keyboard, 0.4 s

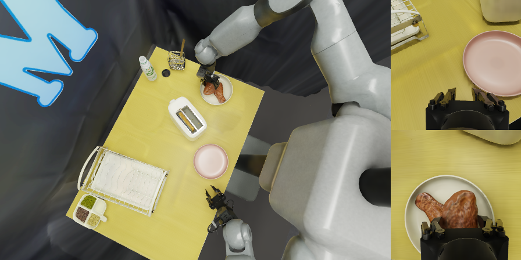R 94 901 405, 17 98 -10, -89 20 40, 71. L 74 873 -193, -33 86 39, 78 1 62, 35. Camera 953, 0 99 15, 100 0 0

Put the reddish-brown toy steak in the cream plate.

R> f8 x6
